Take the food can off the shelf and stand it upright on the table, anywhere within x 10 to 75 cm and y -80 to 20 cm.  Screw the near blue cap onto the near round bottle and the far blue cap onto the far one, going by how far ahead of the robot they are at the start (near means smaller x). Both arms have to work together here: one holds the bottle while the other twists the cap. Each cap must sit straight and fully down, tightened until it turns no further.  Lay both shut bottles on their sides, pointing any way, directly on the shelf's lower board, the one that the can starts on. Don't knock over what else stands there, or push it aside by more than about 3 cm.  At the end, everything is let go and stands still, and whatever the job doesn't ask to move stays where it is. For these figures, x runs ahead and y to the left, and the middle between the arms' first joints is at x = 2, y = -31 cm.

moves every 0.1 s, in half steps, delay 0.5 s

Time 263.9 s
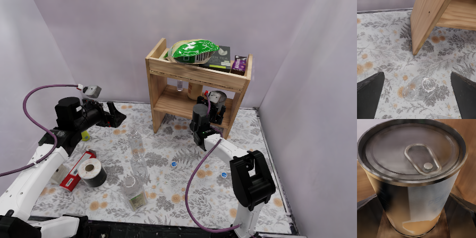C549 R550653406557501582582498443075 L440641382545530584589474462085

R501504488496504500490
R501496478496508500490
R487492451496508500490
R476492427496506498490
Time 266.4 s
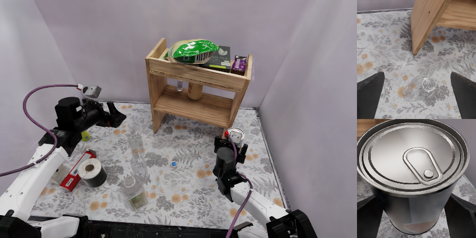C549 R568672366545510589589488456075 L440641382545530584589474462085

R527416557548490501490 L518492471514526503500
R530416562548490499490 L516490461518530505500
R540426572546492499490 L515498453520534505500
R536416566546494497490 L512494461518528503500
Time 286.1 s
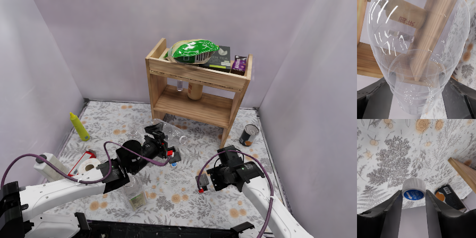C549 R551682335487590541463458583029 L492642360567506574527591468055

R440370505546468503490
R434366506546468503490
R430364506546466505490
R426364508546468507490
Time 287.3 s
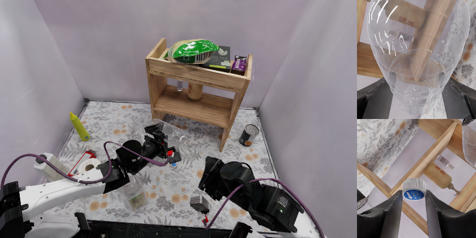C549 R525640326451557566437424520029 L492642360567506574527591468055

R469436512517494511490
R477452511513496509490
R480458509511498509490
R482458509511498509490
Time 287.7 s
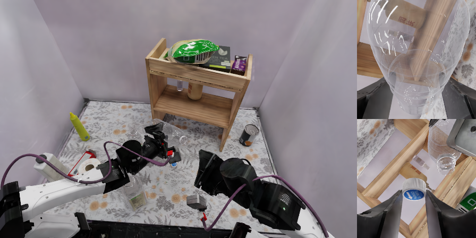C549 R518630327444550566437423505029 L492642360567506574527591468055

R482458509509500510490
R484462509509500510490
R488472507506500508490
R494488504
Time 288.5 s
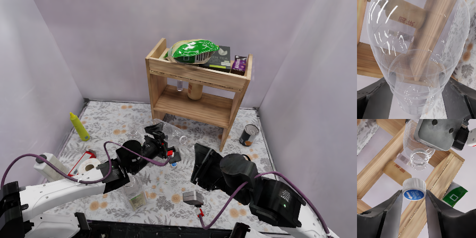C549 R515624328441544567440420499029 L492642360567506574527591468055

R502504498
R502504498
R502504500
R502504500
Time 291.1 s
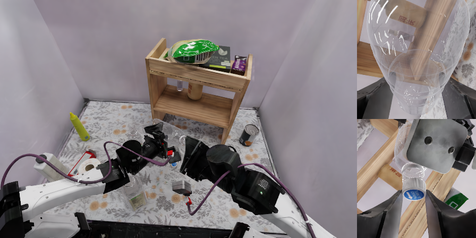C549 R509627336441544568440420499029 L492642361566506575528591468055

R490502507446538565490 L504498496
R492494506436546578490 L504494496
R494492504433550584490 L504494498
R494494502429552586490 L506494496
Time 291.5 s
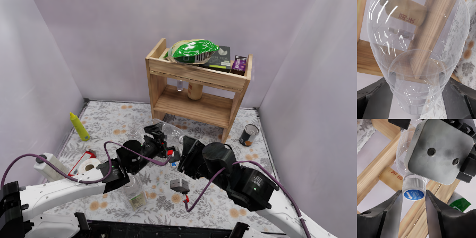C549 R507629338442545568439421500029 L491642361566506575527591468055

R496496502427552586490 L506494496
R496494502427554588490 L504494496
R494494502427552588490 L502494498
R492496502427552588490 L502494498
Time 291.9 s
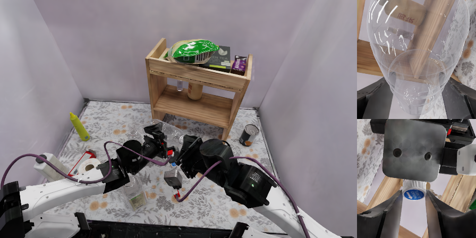C549 R507629339441546567467411531029 L491643361566507575527591468055

R492496502427552588490 L500494500
R492496502425552588490 L498496500
R492496504425554588490 L498496500
R492496504425554588490 L498496500
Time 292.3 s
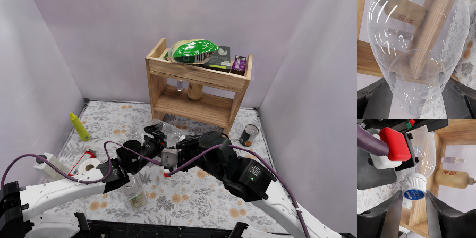C549 R507629339441545567510422562029 L492642361567507574527591467055

R492496504425554588490 L498496502
R500500500500500500490 L496496502
R500500500500500500490 L498492502
R500498502509494489490 L496490502
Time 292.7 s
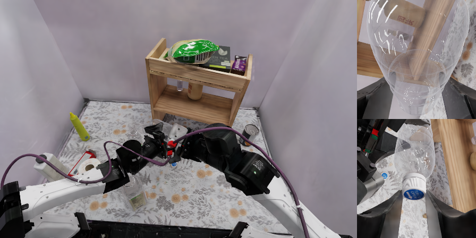C549 R507629339440545566554462575029 L492642361567507573527591467055

R502500504 L496492502
L496492502
L498492502502498498530
L498492502502498498530
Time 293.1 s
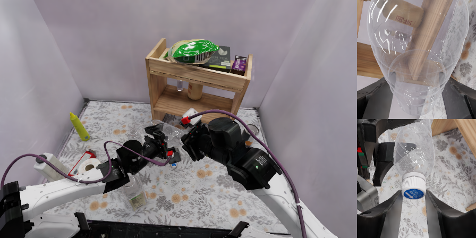C549 R508630339440545566565479573029 L492643361568508573526591467055

L498492502500498498529
L496502502
R498496502 L494508502
L494508502496498504500
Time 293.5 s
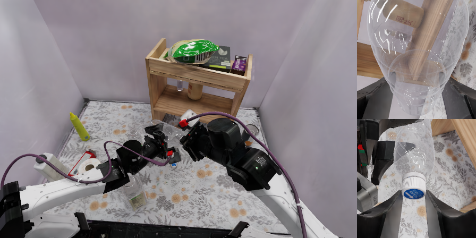C549 R508630339440545566565479573029 L492643361568508573526591467056

R498496502 L496508502
R500494502 L494508502
R500494502 L494506502
R511488511508514504490 L484508493496496506500
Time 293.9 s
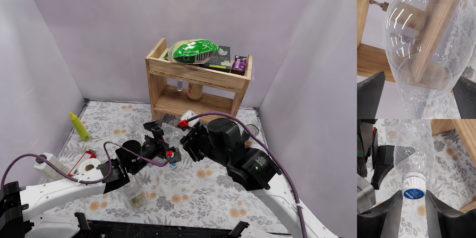C549 R508630339440546566565479573029 L493641360568504573528590468084

R521482523512528505490 L473510485494494508500
R531486524518540507490 L454504467494494508500
R535492520521546509490 L443502449494494506500
R531500510517540509490 L445510447494496508500
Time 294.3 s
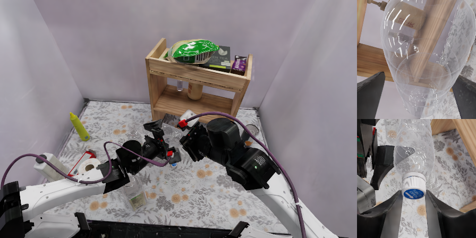C549 R508630339440546565564479574029 L492642360568506573527591467084

R537506510517546511490 L445514451488496493500
R539508512519552513490 L450518459481496479500
R540516508521556513490 L451542489470490474500
R544516508523558513490 L457558514462484470500
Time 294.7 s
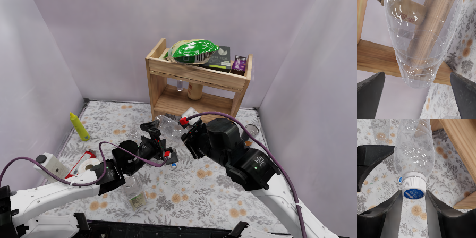C549 R511629342449542575573474564029 L487638357566507574527591468084

R547510509525560515490 L462572536458480470500
R549510511527562517490 L461586548454478471500
R549510511527562519490 L462586542454478469500
R549512513525560521490 L464582538454480467500
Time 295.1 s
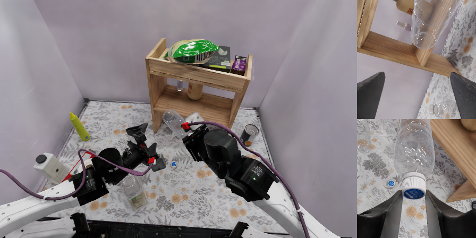C549 R514631342463535586583470547029 L478634349566503575536587465084

R551512515525558525490 L468578532454482465500
R549514519526556527490 L468576530454484465500
R546520525526552529490 L469576526454484465500
R542526532526548531490 L469576522454484463500
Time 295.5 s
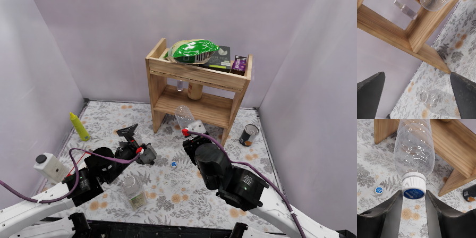C549 R519634343487522597593469520029 L470640355557505582556571457084

R543532548524540537490 L469576518454484463500
R544538562522534541490 L469574516454484463500
R542536572519522545490 L471568512456486464500
R534536578517510545490 L474564507460488466500
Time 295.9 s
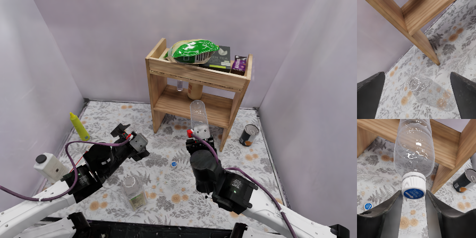C549 R525635345506512599597476497029 L463644359550509586570554454084

R522534569514500541490 L480556503466492470500
R520534567512496539490 L480550503468492472500
R520536569510494537490 L478546503470490474500
R520534563510492533490 L478544503475492479500
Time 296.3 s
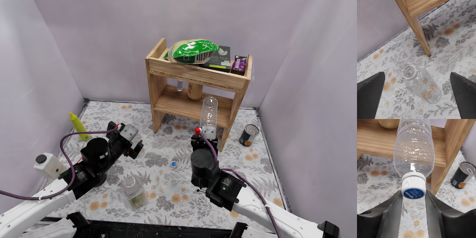C549 R533639355526504596596494474029 L457651363542517589584529454084

R526536565508494532490 L476542505477490481500
R523536561508494530490 L476536507479492483500
R513530547507494524490 L480534505483494487500
R510532541505494520490 L490530503487496491500
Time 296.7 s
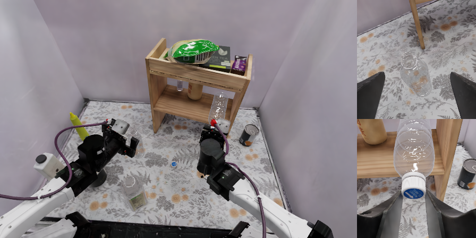C549 R539641365530502595595510470029 L453653364540521589589514457084

R508530534505494514490 L502526498490500495500
R508532530505496512490 L504524498492502496500
R505532522502496508490 L504524498492502498500
R503534514498496506490 L504522498494502498500
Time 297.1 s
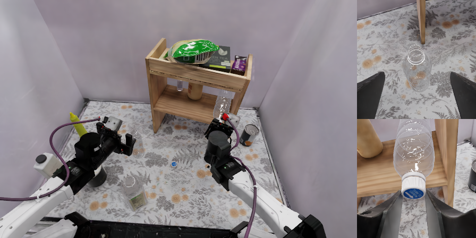C549 R546645375532503595592523468029 L448656365536525590593504462084

R502536508498496504490 L502522500
R502538506 L500520500
R502542506496498502490 L500514502
R504542506494498502490 L500506504
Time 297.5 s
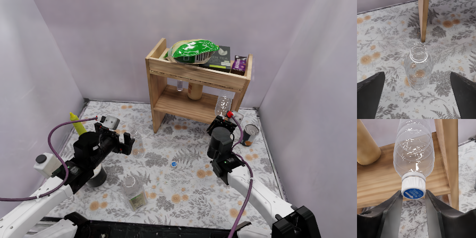C549 R549647380532502595591528468029 L448656365536525590593501463084

R504540504494498502490 L500504504
R502536502
R500532500
R498530498 L500496502
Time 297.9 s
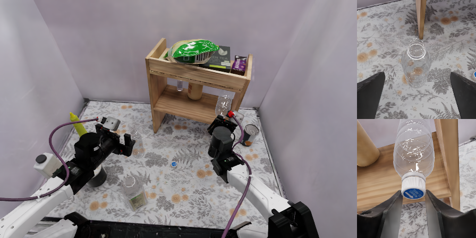C549 R549649381532502595591528469029 L448658365537527589592499462084

R498528496 L500496502
R498528496 L500496502
R498528496 L500496502
R498524496 L500496502
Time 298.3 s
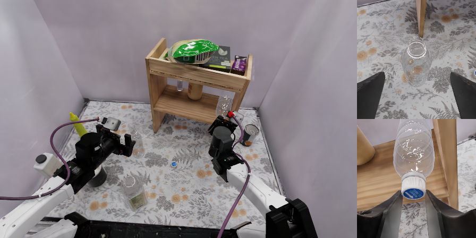C549 R550651382532503595591528468029 L448659365537528589593499462084

R498514498498500502524
R498506500500500500524
R500506500498500500523
R500506500
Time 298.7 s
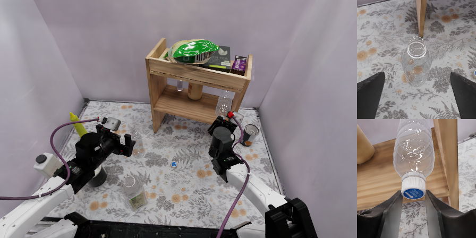C549 R550653382532504595591528469029 L448659365537528589593499462084

hold
hold
hold
hold
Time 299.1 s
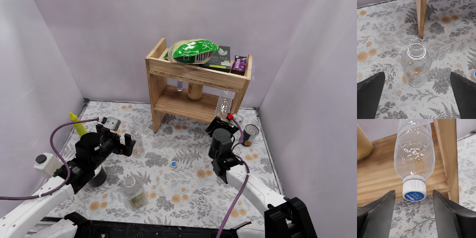C549 R550654382531504595591529469051 L449659365537527589593499462084

hold
hold
hold
hold
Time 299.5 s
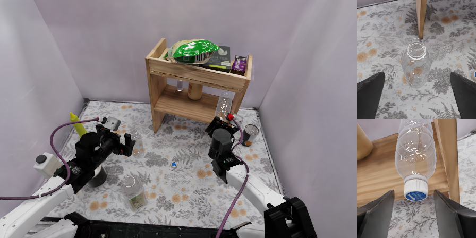C549 R550654382531504595590529469051 L449659365537527589593499462084

hold
hold
hold
hold
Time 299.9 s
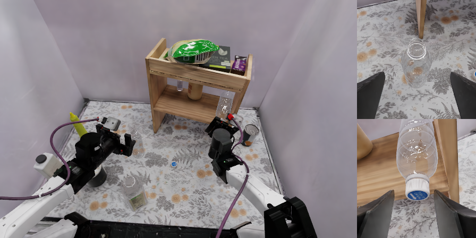C549 R550654382531505595591529469051 L449659365537527589593499462084

R503502486498504498500 L505486512512500495500
R506506472494508496500 L511474523525500489500
R487510453490496493500 L512494529527500488500
R462512434487484489500 L512516529525500489500
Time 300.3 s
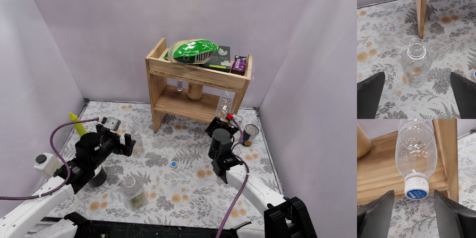C549 R550655382531505595591528468051 L449659365537527589593499462084

R454504434489478489500 L509520526522500491500
R453510447485470483500 L509524526522500491500
R456524464479466477500 L512522527526502491500
R456542474470460472500 L512528529526502491500
R451550477468456470500 L512534529526502491500
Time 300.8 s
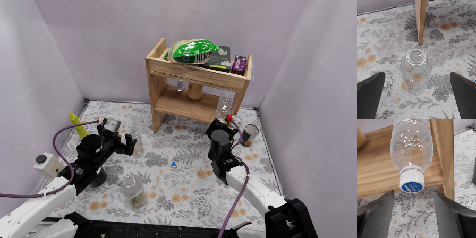C549 R548657376529509595592524470051 L450663368537520591593499462084

R451548479468454470500 L516526529528502490500
R451540481470454470500 L518518529530504490500
R453532483472454472500 L518516529528504490500
R453524487474454471500 L518516527528504490500
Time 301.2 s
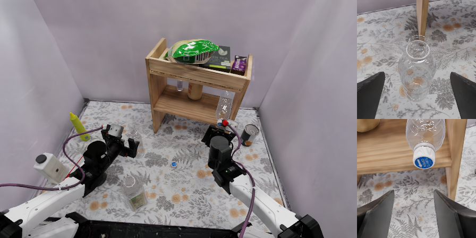C549 R543658372519514597596517479051 L450672371537516592593498463084

R451518491474454473500 L515522525524504493500
R454518493474454473500 L515530523520504495500
R456520492474454473500 L513536517514504497500
R455520490474454473500 L511540515508502500500
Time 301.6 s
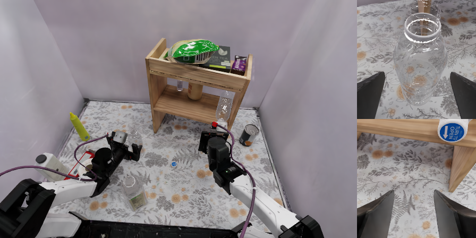C549 R537669368500533594600500500051 L452686376537512592593498463084

R455520490474454473500 L509516512510502499500
R457520490474454473500 L509492510510504499500
R459518490476454473500 L509472512514504497500
R459520490475454475500 L509470510512504497500
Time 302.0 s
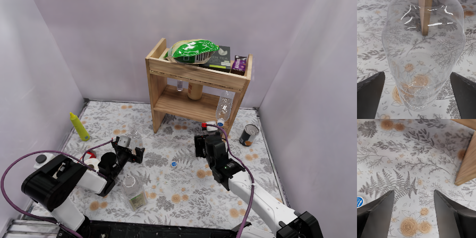C549 R531674366487546588598491519051 L453697378537511592593498463084

R459520488475454475500 L509474510510504499460
R455520489475454475500 L510480507508504500460
R455520487475452475500 L508484508506502500460
R453520485475452475500 L508484508506502500460
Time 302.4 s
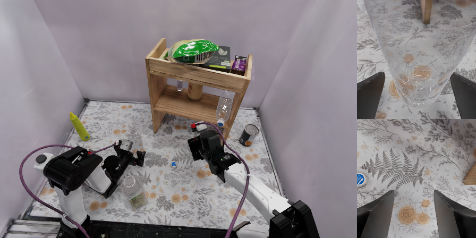C549 R526681365478563574589483541051 L453701379537511592593498463084

R455520483475450475500 L506484508506502500460
R457522482473452476500 L506488506504502500460
R457524480473452476500 L502504498494500506490
R459524480471452476500 L497518490483500511490
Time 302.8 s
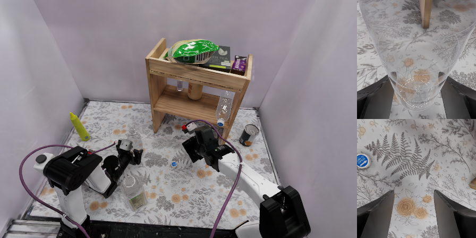C549 R522686364474575561580481558051 L453701379537509592593499463054

R463520480473454478500 L497490488489502519490
R467516480475456479500 L501460486497506522490
R471512480477462483500 L503446486505508524490
R471512478477462481500 L511444477508512532490
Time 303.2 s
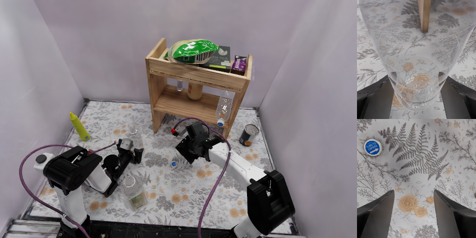C549 R516692363473587542562483577051 L454699380538508592592500462054

R469516478475460481500 L516452467508516540490
R473510479479466485500 L516476467502514536490
R473512479479468485500 L516470467504516538490
R473510481479468485500 L516470467504516540490
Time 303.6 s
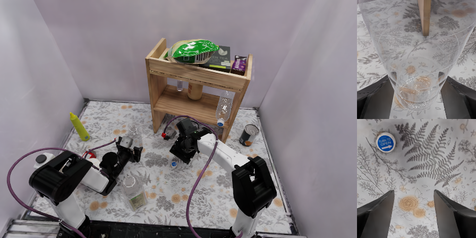C549 R512696362476593527548487587051 L453690379538507592592506461054

R471502488483472489500 L512480471502512536490
R465508492483474491500 L516464469508514536490
R467510492485476491500 L518464471508514536490
R468504494488478495500 L517476473504514534490
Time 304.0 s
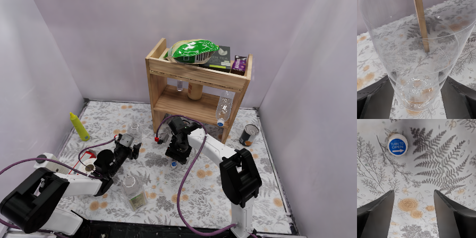C549 R509700361481597514534493594051 L455678376544503590588522457054

R475500491492484496500 L517460473508514532490
R487492485492488498500 L515460473508514532490
R491486486494492500500 L515476477504512528490
R489486491496492502500 L515478477503510524490
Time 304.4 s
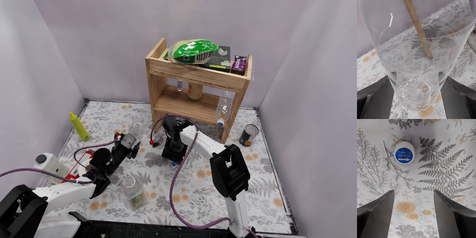C549 R505703362486599506524498597051 L457669372548502587581538455054

R489488491496494502500 L515488481501508522490
R491490490496494502500 L513492481499508520490
R492492492498494502500 L509496487499506516490
R492496494 L507496490499506512490
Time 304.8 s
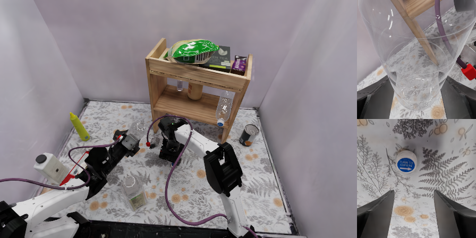C549 R503704362488599503520500598051 L458657369553498585573551455054

R496498494 L510500491499504510490
L509500489496504508490
L509494489498504506490
L507492490
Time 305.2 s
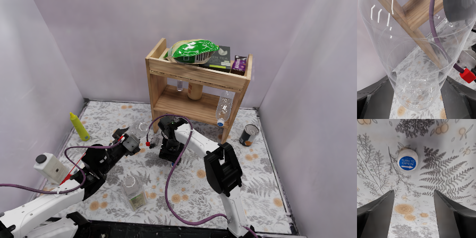C549 R502703362487599502519501598051 L460652367556498583568558455054

L508492492498504504490
L508496492
L508502494
L508506494496502504490
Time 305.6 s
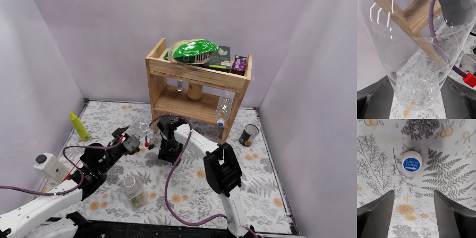C549 R502703361487599501517502599051 L460650366558498582565561455054

L508510496494502502490
L506512496494502502490
L506512496494502502490
L504512496494502502490
